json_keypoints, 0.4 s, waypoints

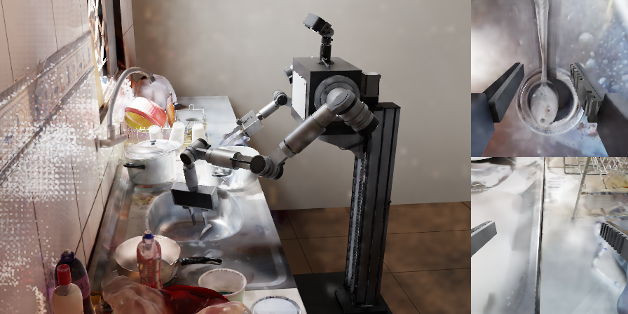R 320 -396 91, 81 2 -59, 2 -100 0, 92. L 469 97 -69, -13 -28 -95, -91 42 0, 40. Camera 519 1838 828, -10 -93 -34, -99 10 0
{"right": {"points": [223.1, -397.7, 161.7, 318.4, -339.8, 90.3, 321.0, -451.8, 90.7]}, "left": {"points": [485.3, 130.6, 45.5, 442.1, 109.5, -68.5, 496.7, 84.3, -68.7]}}

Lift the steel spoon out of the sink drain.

{"right": {"points": [223.1, -397.9, 161.7, 318.4, -339.8, 90.4, 321.0, -451.8, 90.7]}, "left": {"points": [486.9, 127.3, -12.8, 444.3, 106.1, -126.9, 498.1, 82.0, -127.2]}}
